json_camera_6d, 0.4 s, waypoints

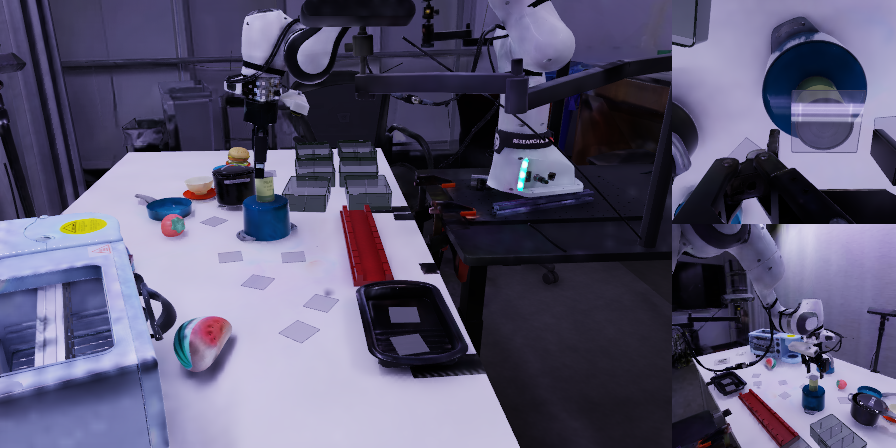R -175 -120 1293, -8 92 37, 15 38 -91, 70. Camera 534, 0 -92 -38
{"arm": {"position": [-0.175, -0.120, 1.293], "rotation": [0.986, 0.013, 0.167, 0.149, 0.382, -0.912], "gripper": 0.070}}

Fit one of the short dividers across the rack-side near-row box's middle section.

{"arm": {"position": [-0.148, -0.120, 1.299], "rotation": [0.909, 0.308, 0.281, 0.153, 0.381, -0.912], "gripper": 0.070}}
